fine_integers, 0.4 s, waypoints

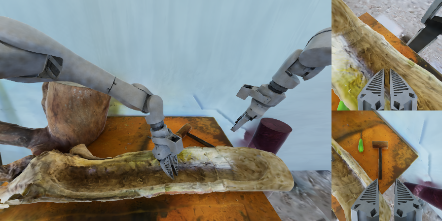R 380 -343 206, 30 17 -94, 74 -66 12, 59. L 210 -18 59, -26 -28 -93, -73 68 -1, 18. Base. Camera -117 24 581, 87 -1 -50, -1 -100 1
38003,-34323,20606,-27893,-12789,-5485,5941,21019,-1758,5865,11039,-25493,2255,1750,0,0,0

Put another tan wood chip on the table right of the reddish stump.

37992,-34324,20623,-27889,-12782,-5479,6042,20828,-1822,5353,11050,-25448,2229,1729,0,0,6
